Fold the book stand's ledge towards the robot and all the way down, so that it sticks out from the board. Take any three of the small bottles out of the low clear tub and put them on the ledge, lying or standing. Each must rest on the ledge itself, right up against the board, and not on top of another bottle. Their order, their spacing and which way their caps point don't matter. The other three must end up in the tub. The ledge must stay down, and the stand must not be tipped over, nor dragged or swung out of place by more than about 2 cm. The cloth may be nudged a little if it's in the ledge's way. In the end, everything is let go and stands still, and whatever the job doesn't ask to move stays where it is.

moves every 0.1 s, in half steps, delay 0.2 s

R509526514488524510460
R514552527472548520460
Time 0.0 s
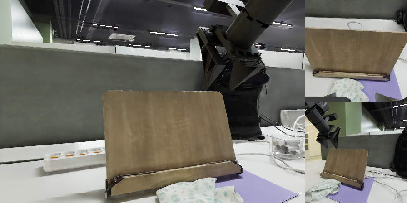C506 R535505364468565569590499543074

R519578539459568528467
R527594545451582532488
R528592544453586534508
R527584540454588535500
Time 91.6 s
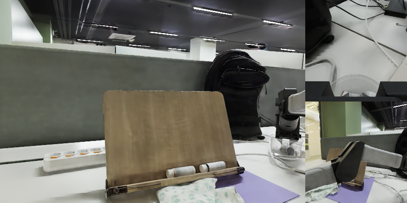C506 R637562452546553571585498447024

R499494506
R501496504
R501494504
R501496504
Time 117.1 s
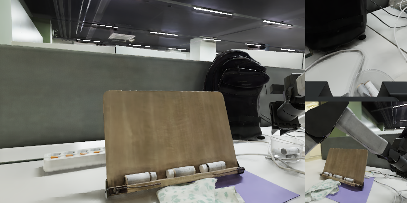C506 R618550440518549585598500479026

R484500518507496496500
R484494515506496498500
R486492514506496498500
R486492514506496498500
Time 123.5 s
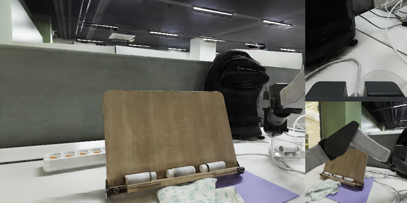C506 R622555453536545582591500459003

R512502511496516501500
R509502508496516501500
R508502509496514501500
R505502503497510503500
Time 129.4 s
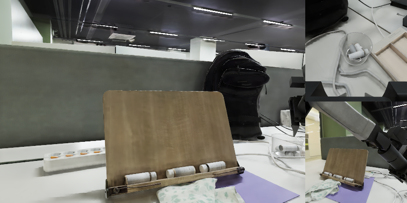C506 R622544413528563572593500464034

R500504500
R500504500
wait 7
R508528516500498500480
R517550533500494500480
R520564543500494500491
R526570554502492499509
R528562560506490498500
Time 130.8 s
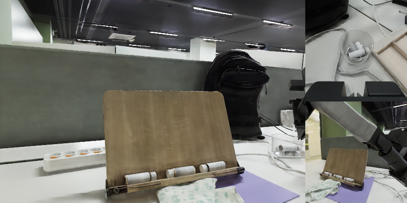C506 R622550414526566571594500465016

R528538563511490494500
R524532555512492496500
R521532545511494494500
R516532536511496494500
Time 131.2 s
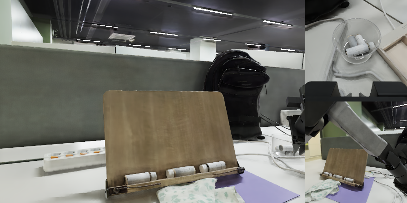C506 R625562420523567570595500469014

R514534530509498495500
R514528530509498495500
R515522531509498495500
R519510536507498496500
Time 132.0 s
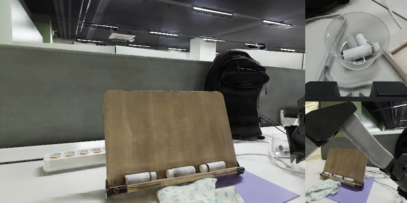C506 R628569426523565573595500470014

R514514520
R510518515
R510516515
R511514517
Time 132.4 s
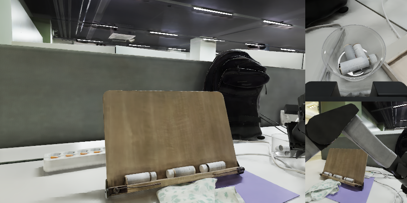C506 R630568429524563574595500469014

R511512517
R509512511
R505512506
R504512505
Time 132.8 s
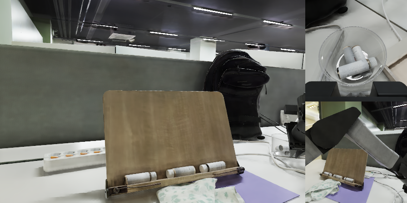C506 R631568431524563574595500469014

R504512505
R505510506
R504510505
R503506503
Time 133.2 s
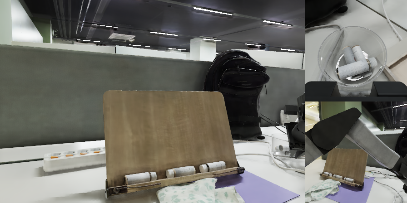C506 R631569431524564573595500470014

hold
hold
hold
hold
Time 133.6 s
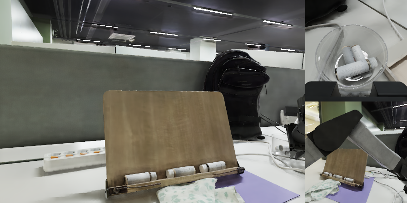C506 R632569432523564573595500470014

R494496489
R488492482
R482472471
R479444468
R477414462502500499540
R477388465506502498540
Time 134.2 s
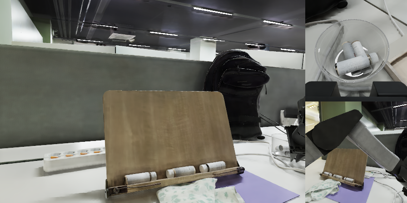C506 R630570427522566572595500470020

R471372454507504496534
R464368444507508496512
R459378428506512498500
R456390417504514499500
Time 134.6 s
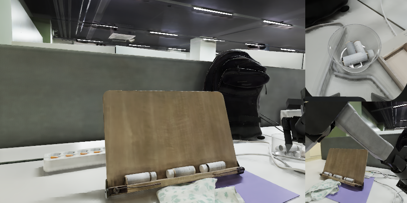C506 R627555420524564573595500469059

R464426439503512500500
R477456465500510500500
R487482484500508500500
R490496485498506501500
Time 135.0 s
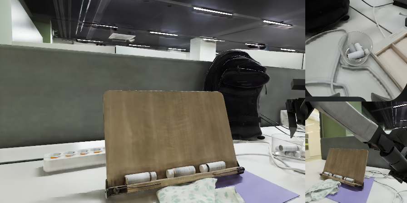C506 R623543413527563573594500466059

R490494488
R488494489
R491490492
R493482498
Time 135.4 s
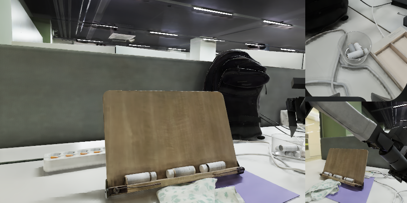C506 R622545411527565571593500464059

R498478501
R501484502
R503494500
R501504502
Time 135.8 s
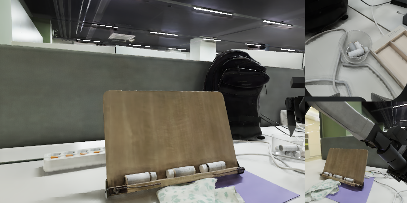C506 R622542411528563572593500464059

R500508500
R500506500
R500506500
R501504502
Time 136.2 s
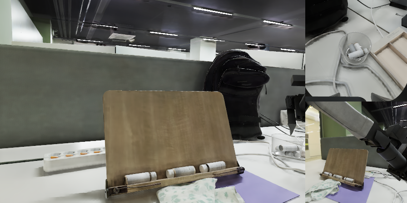C506 R622542411528563572593500464059

R501504502
R501504502
R501504502
R501504502
R501504502
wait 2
R500504500
R500504500
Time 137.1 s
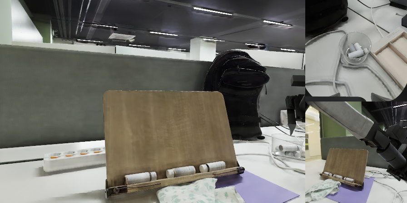C506 R622542411528563572593500464059

R500504500
R500504500
R500504500
R500504500
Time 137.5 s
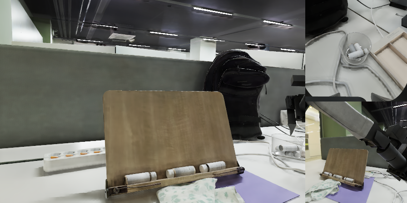C506 R622542411528563573593500464059

R500504500
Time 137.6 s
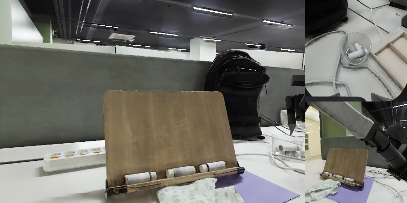C506 R622542411528563573593500464059

done
